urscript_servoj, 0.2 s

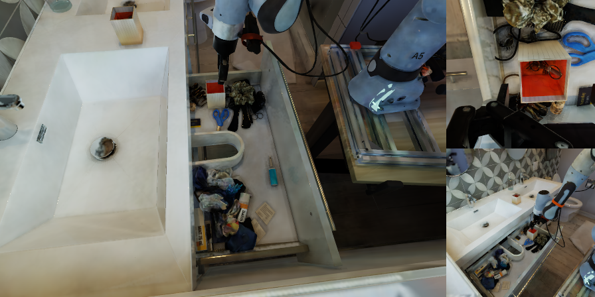R joints -42 28 28 -136 -42 164 20, 508 -66 -114, 11 0 -99, -7 100 -1, 85. Camera 473 512 435, 2 -45 -89, -100 -5 0
servoj([-0.7350, 0.4815, 0.4934, -2.3794, -0.7328, 2.8682, 0.3462])
rq_move(0)

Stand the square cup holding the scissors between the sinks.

servoj([-0.7411, 0.5125, 0.4949, -2.3591, -0.7527, 2.8946, 0.2955])
